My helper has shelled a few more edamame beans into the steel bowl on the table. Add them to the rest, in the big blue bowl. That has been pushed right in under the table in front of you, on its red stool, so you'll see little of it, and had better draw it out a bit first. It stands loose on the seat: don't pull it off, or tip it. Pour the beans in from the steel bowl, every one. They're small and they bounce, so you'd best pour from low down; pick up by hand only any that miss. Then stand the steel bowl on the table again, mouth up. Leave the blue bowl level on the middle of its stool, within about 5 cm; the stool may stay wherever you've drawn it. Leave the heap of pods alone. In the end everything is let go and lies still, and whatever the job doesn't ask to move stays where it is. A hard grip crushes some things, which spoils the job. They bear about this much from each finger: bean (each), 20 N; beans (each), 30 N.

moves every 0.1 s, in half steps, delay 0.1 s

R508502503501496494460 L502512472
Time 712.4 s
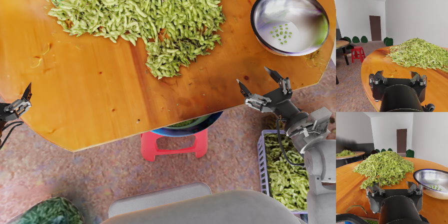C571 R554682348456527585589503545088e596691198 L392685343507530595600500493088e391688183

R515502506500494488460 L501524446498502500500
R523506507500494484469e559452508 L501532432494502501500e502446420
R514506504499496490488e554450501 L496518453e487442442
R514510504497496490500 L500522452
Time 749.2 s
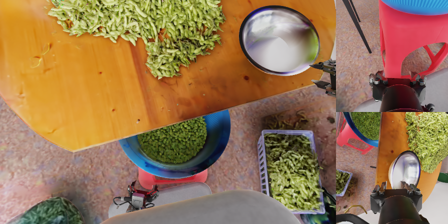C571 R600688351477578558467437571045e633630218 L474830288511579561599500483086e411708206

hold
hold
hold
hold
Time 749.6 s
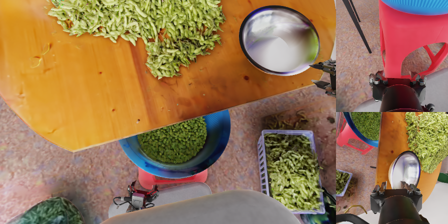C571 R600688351476578558467437571045e633630218 L474830288511579561599500483086e411708206

hold
hold
hold
hold
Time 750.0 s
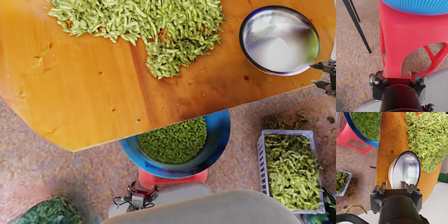C571 R600688351476578558467437571045e633630218 L474830288511579561599500483086e411708206

done
